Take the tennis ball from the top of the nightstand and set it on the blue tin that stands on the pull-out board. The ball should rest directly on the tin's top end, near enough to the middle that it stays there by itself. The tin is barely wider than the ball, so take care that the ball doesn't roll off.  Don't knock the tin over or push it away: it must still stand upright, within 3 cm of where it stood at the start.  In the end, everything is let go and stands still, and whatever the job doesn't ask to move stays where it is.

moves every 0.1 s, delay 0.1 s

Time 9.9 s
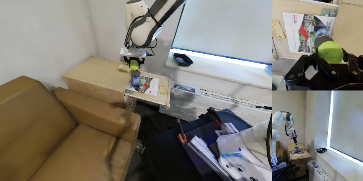C545 R501591400506598518402502519065e571463320

R504492500503499502490
R503491500503499502490
R503491501503499502490
R503491501503500502490
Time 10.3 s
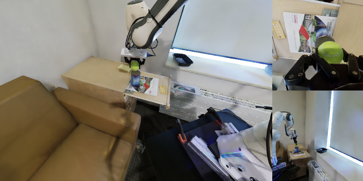C545 R502592400506598518402502518065e571463320

R503491501503500502490
R504492500
R504493499
R502495498
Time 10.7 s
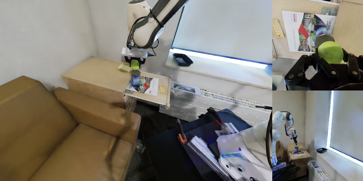C545 R502590401504598520402500518065e571462319

R501498498
hold
hold
R499502501
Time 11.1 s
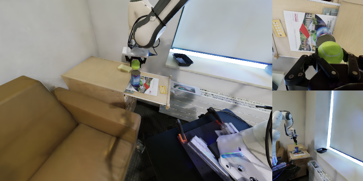C545 R503589400504598520402500518065e572460318

R499502502
R498501502
R498501501
R498501501
R498501501
R498501501
R498501501
R498501501
R498501502
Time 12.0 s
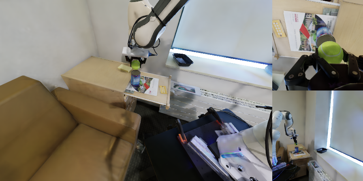C545 R503589400504598520402500518065e572460318

R498501502
R499501502
R499502501
R499502501
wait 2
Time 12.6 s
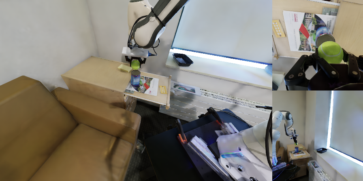C545 R502589400504598520402500518065e572461318

hold
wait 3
R503505502
R505511504
R505516505
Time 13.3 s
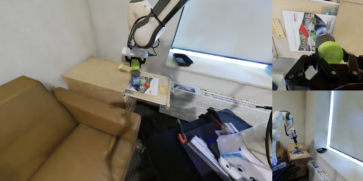C545 R502590401504598520402500519065e571461319

R505518506
R503514506
R502512506
R501510505
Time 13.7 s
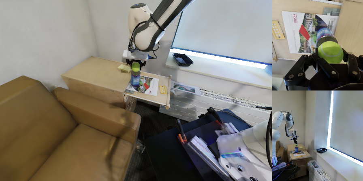C545 R503595401504598519402500519065e571463321

R501508505
R501508505
R501509504
R501508504
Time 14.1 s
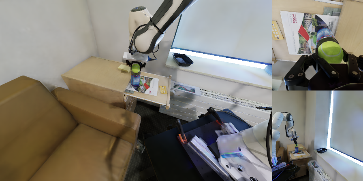C545 R503597401504598519402500519065e570465322

R501508504
R501505504
R501503504
R501501504
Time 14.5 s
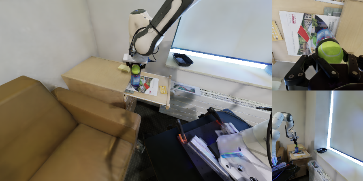C545 R503599401504598518402500519065e570466322

R501500504
R501500503
R501500502
hold
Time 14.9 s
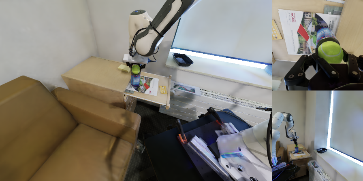C545 R504599402504598520402500518065e569466322

hold
hold
hold
R500500500500500500525
R500500500500500500525
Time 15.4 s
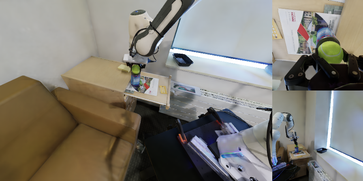C545 R504599402504598520402500518065e569466322

R500500500500500500525
R500500500500500500518
R500500500500500500508
hold
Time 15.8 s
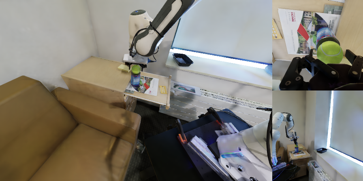C545 R504599402504598520402500518090e569466322

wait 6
R500501500
R500501500
R500488497
R499476494
R499456490
R499438484
R502431479
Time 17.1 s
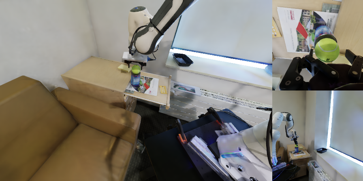C545 R502594403503597522402499518089e570464320

R505431474497500499500
R509451475496499499500
R511472478495499499500
R512490482495499499500
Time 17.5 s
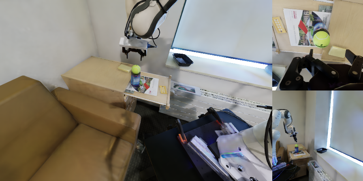C545 R500576401503597524402498519089e573456313

R511499485495499499500
R509501486495499499500
R508499488495499499500
R506497490497499500500
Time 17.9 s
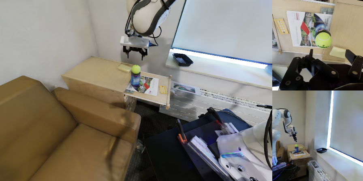C545 R502576399504597522402499519089e574455311

R504495493
R503495495
R501497497
hold
